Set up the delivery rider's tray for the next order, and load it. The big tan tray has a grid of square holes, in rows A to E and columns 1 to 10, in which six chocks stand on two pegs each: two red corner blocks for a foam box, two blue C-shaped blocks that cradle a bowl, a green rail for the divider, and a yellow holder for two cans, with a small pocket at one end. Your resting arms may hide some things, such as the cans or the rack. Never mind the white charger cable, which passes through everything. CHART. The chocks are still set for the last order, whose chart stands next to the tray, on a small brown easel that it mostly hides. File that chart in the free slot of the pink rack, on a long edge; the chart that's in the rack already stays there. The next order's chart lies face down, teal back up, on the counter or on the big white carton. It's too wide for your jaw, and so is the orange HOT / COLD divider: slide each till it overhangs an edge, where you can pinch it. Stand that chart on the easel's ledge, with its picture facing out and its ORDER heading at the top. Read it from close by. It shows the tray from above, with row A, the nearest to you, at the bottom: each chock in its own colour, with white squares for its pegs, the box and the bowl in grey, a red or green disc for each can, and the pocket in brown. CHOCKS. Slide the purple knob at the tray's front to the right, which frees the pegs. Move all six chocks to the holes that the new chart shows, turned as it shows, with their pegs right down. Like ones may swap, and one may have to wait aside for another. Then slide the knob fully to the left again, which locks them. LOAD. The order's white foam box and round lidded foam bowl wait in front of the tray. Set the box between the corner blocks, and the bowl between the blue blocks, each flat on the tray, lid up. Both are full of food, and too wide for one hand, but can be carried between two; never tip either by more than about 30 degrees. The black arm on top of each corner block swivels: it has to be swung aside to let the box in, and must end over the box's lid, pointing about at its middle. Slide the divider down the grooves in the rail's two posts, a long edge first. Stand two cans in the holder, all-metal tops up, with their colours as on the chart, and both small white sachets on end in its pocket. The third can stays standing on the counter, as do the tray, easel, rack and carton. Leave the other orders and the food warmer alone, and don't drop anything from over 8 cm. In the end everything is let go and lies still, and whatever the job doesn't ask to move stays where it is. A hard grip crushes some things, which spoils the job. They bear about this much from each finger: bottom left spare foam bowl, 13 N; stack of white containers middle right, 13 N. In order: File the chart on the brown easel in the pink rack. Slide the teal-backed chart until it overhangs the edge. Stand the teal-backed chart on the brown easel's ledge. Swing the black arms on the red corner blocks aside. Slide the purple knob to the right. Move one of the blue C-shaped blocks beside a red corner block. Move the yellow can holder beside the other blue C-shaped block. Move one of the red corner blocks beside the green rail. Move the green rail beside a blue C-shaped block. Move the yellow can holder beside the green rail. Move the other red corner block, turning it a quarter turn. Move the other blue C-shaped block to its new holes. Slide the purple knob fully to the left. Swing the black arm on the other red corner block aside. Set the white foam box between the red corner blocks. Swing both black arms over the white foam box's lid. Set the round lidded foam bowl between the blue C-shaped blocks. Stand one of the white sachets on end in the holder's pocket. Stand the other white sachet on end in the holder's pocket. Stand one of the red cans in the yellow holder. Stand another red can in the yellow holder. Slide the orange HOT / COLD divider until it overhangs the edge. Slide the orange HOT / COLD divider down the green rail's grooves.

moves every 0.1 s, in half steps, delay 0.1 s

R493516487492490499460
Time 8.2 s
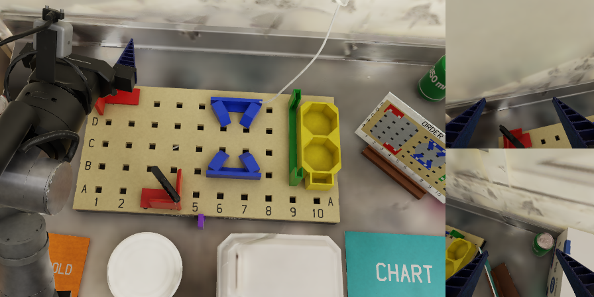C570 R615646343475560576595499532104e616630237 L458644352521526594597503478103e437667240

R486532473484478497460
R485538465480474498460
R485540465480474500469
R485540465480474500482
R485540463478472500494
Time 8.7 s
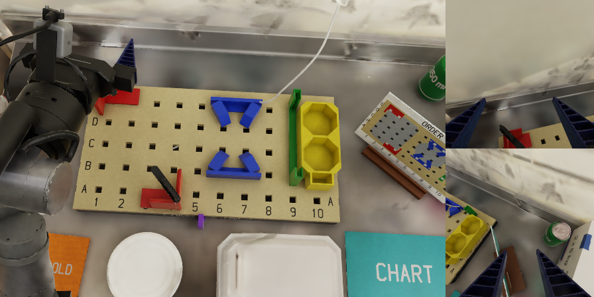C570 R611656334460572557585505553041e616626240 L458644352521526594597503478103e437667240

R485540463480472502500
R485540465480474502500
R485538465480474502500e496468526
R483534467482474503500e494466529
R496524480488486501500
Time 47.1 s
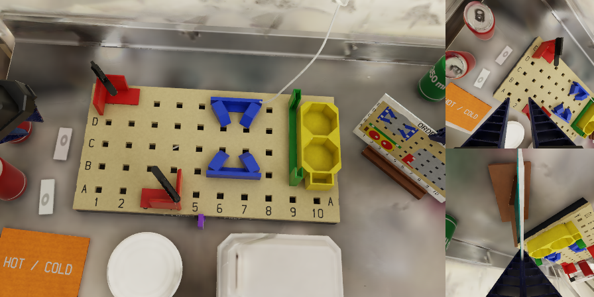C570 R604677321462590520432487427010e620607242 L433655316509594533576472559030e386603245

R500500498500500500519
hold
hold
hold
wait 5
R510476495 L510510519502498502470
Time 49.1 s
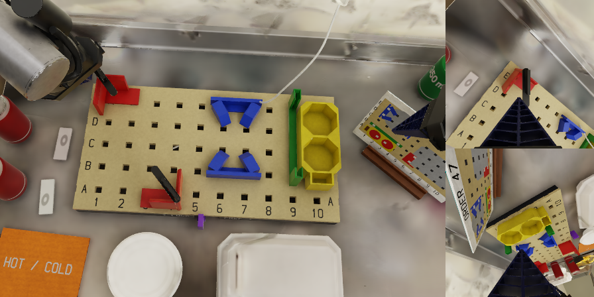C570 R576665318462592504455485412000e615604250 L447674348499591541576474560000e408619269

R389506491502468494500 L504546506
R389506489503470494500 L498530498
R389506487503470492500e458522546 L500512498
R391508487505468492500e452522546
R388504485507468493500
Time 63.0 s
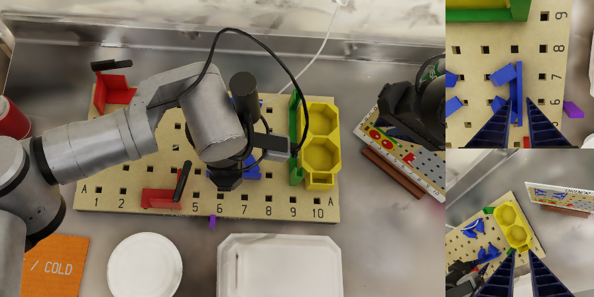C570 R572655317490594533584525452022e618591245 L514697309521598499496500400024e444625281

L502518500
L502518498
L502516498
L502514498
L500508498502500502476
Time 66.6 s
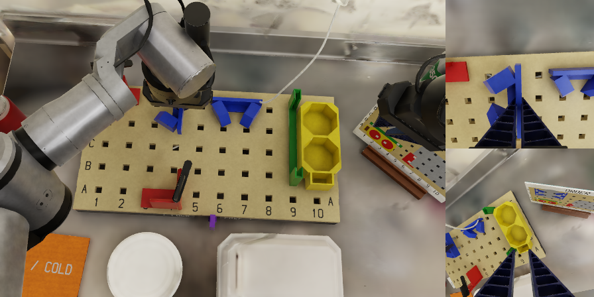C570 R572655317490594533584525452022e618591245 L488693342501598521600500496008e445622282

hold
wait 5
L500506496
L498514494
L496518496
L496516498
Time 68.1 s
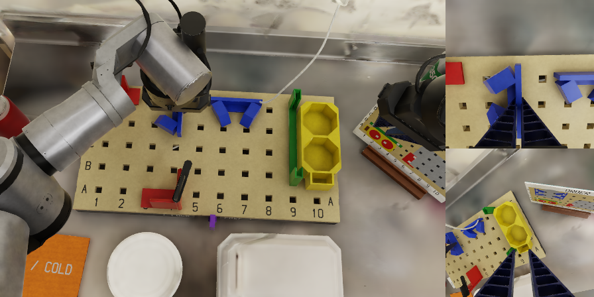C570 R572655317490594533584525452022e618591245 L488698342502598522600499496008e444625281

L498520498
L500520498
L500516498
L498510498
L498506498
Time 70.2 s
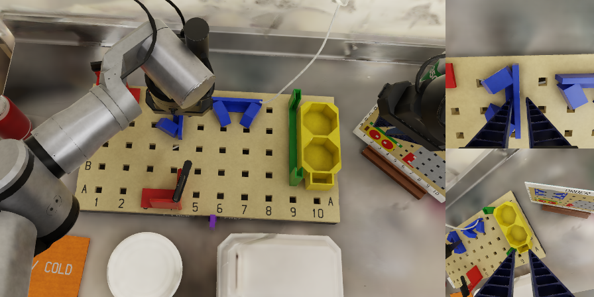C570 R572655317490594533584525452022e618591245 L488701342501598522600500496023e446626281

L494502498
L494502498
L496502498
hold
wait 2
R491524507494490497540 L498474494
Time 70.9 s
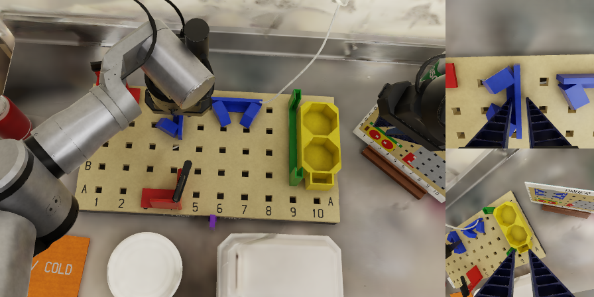C570 R572655317490594533584525452022e616593247 L488701342501598522600500496023e445625281

R479546514487482491540 L497448488
R473562516483476487540 L499428488502498496500
R471566518483472487538 L497422486503498494500
R471570518481474488525 L462426477505490492500
R473568518481474490510 L435432467507482489500
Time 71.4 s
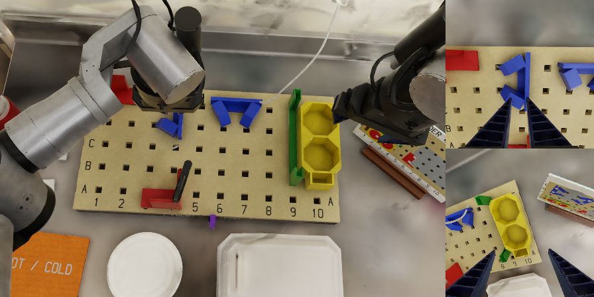C570 R565670321494598518595511470091e606600260 L482687337501598522600499502024e434621280

R474568520481472491500 L419438462507480489500
R474568520481474490500 L425436462507482487500
R475562516483476491500 L421436462509482487500
R479556516483478493500 L421436462509480487500e401456444
R493532509490490497500 L421436462507480489500e409446439
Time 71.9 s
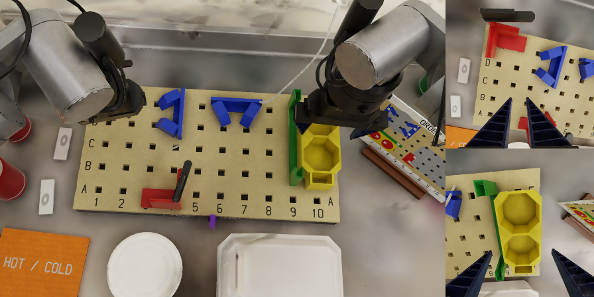C570 R557687326499600501600501496092e590608272 L458673326504596527597489523024e408616268

R500508502 L419434464507480489500
R506498502 L419436462507480487500
R504500500 L419436464507480487500
L433446471507484489500
L444456476505486492500
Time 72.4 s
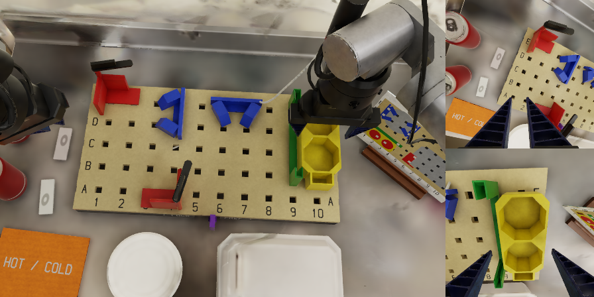C570 R557688327499600500600501496092e585609274 L436658317508594532589479540024e389603251

L473474488504494496500
L496488500
L508494503
L508492503
L508492503
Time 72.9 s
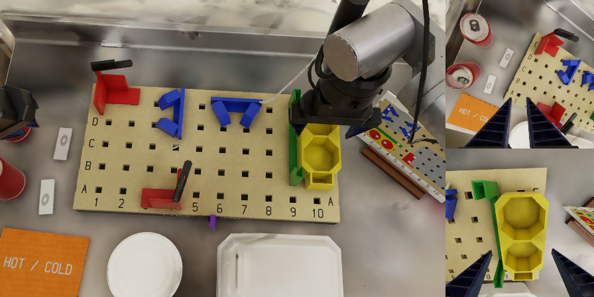C570 R557688327499600500600501496092e585609274 L432656315508594533588478543024e386598244

L508492503
L506494503
L504496502
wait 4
R500516500
R502530500
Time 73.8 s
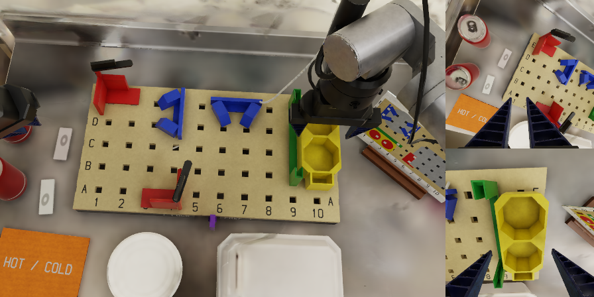C570 R557689326499600500600501496092e585610274 L433655315509594533588477542024e386598244

R500532500
R498518500
R498516500
R500518502
R500518500
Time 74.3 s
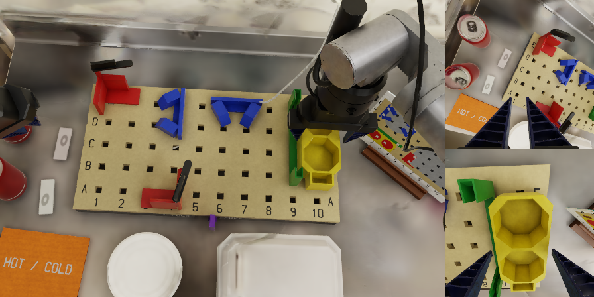C570 R557694326499600499600501496092e585612274 L433655315509594533588477542024e386598244

R498516500
R498516500
R498518500
R498514502
R498508502502500498460
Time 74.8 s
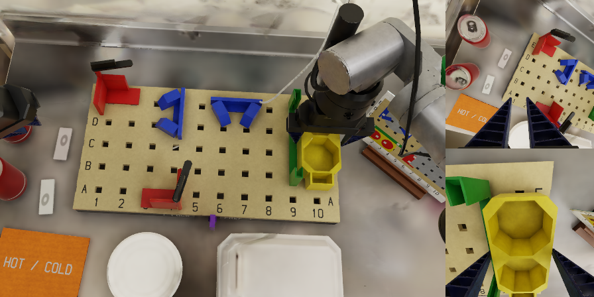C570 R557698326499600499600501495092e584614274 L433655315509594533588477542024e386598244

R498502502502500498460
R498500500500500500460
R498500500500500500460
R498500500500500500460
R500500500500500500460
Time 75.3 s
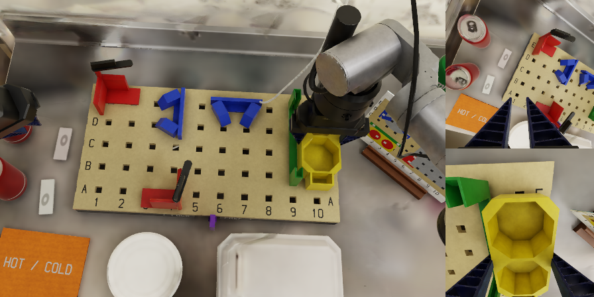C570 R557698326500600500600500495077e584614274 L433655315509594533588477542024e386598244

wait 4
R498490502
R498478506
R498464506
R498458506
R498448506
R496442504502502502490
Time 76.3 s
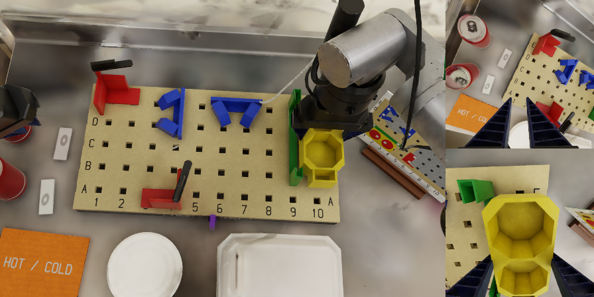C570 R557691326500600499600500495077e584610274 L433655315509594533588477542024e386598244

R476436504502524502490
R458434501502544500490
R438452499502554500490
R430474498502562502490
R429488496500564502490
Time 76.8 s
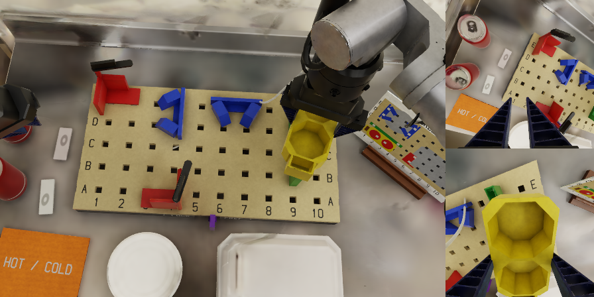C570 R547679326500600500589500454077e581605276 L433655315509594533588477542024e386598244

R432492500502564502490
R430498498502564500490
R432500498502562500490
R430504498502562502490
R434506497500564502490
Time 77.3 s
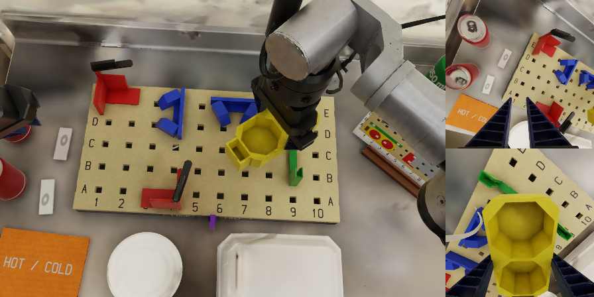C570 R529680324500600500545500411077e573607278 L433655315509594533588477542024e386598244

R431518496500564500490
R432526500502564500490
R448540498502548500490
R466552499500532500490
R488536499498516500490
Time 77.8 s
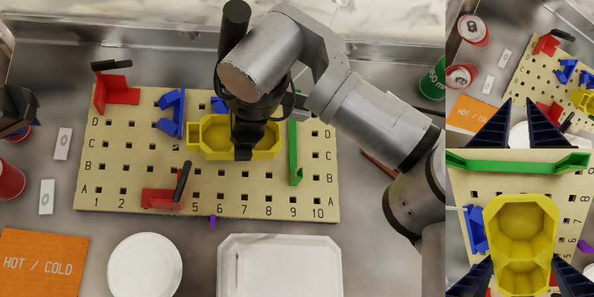C570 R515689323501600500497500400077e566610279 L433655315509594533588477542024e386598244

R496510500
R500498504
R498496504
R498496502
R498496502
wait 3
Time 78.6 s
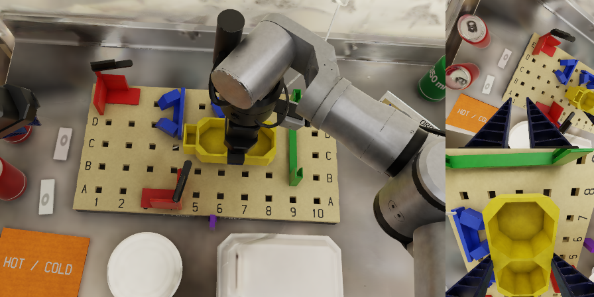C570 R514690323500600500495500400077e564612279 L433655315509594533588477542024e386598244

R502506500
R502514500
R502518496
R502520496
R502522494
R502522494
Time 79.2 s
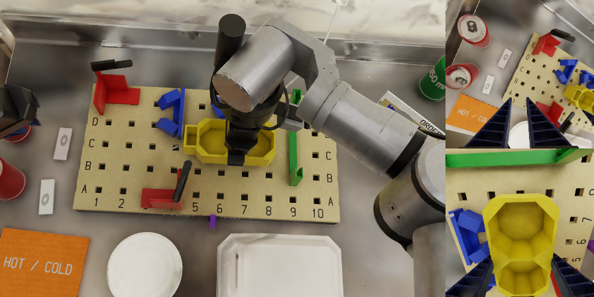C570 R515693323500600500495500400077e564613278 L433655315509594533588477542024e386598244

R502516494
R500514496
R500516498
R500520498
R500520498
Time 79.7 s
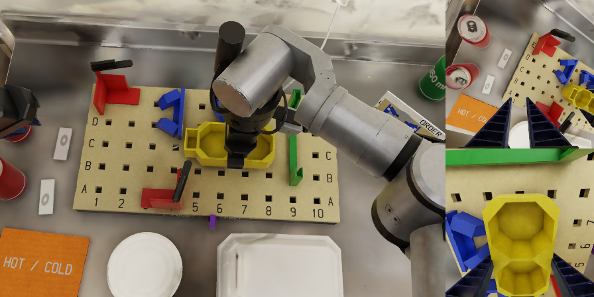C570 R515696323500600500495500400077e564615278 L433655315509594533588477542024e386598244

R500518498
R500510498
R500506498
R500504498
R500504498
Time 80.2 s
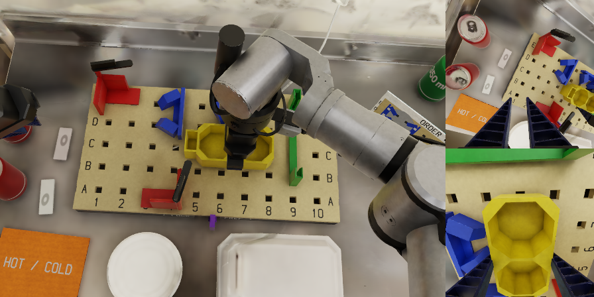C570 R515698323500600500495500400077e563616278 L433655315509594533588477542024e386598244

R500504498
R500504498
R500504498
R500504498
R500504498
R500504498
R500504498
R500504498
R500504498
R500504498500500500516
R500504498500500500516
R500504498500500500514
R502502496
R500502498
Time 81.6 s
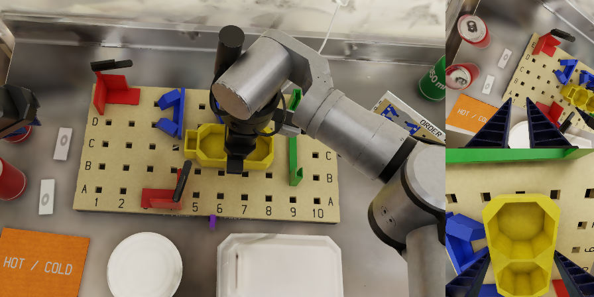C570 R514698323500600500495500400092e563616278 L433655315509594533588477542024e386598244

hold
hold
hold
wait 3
R500474500
R500448500
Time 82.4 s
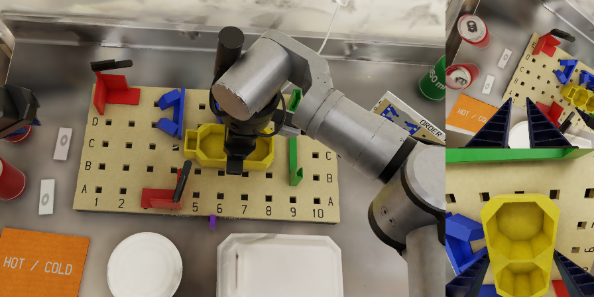C570 R515698323500600499495499400092e564615278 L433655315509594533588477542024e386598244

R492428497502500500460
R483426489502500500460
R455434466500498502460
R431442445500498502463
R418446432502496500476
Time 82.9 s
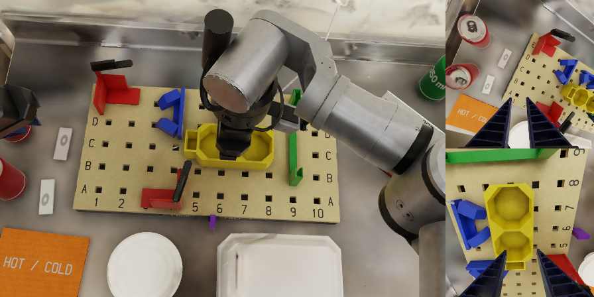C570 R507681316500600500494500400033e563608279 L433655315509594533588477542024e386598244

R416446433502496500490
R416454431
R416462429
R424506434
R433544441
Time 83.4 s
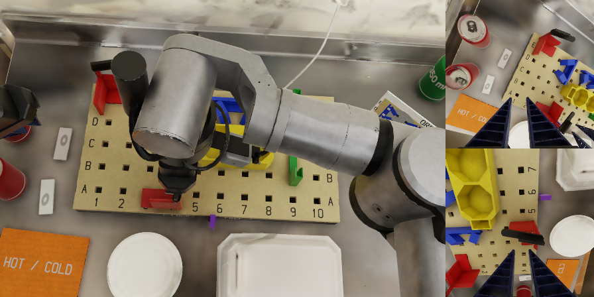C570 R486673299500600501495501400023e553605279 L433655315509594533588477542024e386598244

R461566461
R482568481
R498540494
R500512496
hold
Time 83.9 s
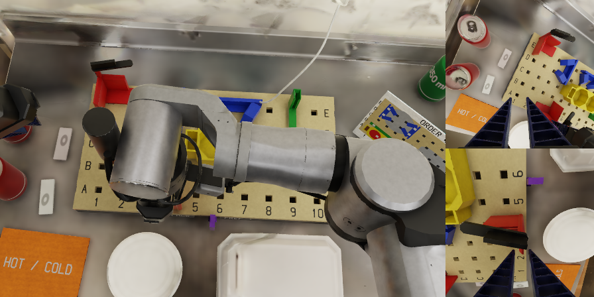C570 R481685294500600500495500400023e548611278 L433655315509594533588477542024e386598244

hold
R498516500
R498530500
R500532496
R500518498
R500514498
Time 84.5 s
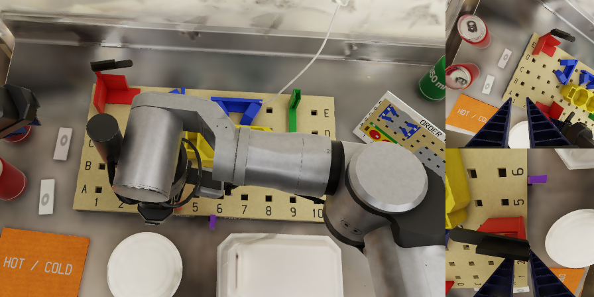C570 R481690294500600501495501400023e548613278 L433655315509594533588477542024e386598244

R500516500
R500518498
R500516498
R500514498e496496500
R500514498e496494500
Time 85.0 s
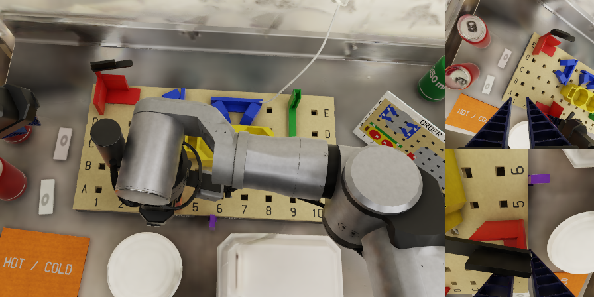C570 R480695293500600500495500400023e547615278 L433655315509594533588477542024e386598244

R502510504
R500504504500500500477
R500500502500500500477
R500500500500500500490
R500500498500500500493
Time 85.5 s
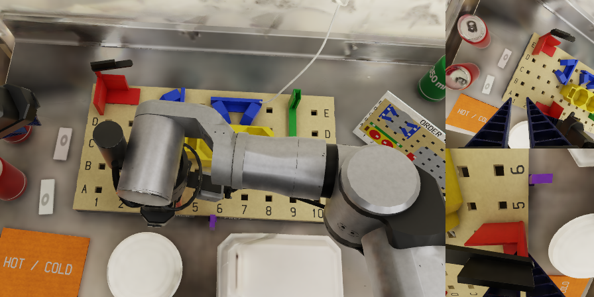C570 R481696294500600500495500400008e547614278 L433655315509594533588477542024e386598244

R500500498500500500493
R500500500500500500493
R500500500
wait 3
R498488502
R496474502
R496462502
R498458502
R500450504
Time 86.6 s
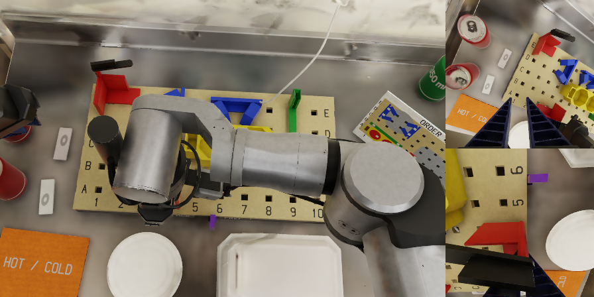C570 R480690294500600500495500400008e548611278 L433655315509594533588477542024e386598244

R502442504
R523436514500486500493
R546432522500474500493
R563450531502470500492
R569470531502464502493
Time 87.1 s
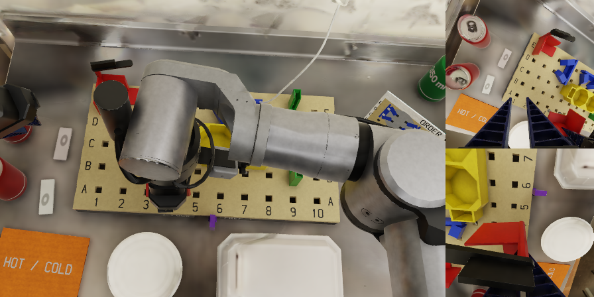C570 R489676298500600500512500401008e555605279 L433655315509594533588477542024e386598244

R573486530500462500493
R575494530500464500493
R573496530500464500493
R575498530500464500493
R573498530498464500493
